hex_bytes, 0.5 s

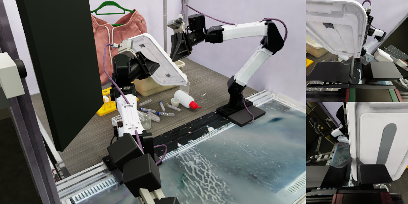R 80 409 1024, -74 11 -66, -58 39 71, 16. L 3 411 962, 57 -20 79, 65 -47 -59, 20. Camera 723, 0 52 85, 100 0 0

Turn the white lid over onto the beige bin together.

889A1D61B6F644064EFFF6F263172BAD759090F001
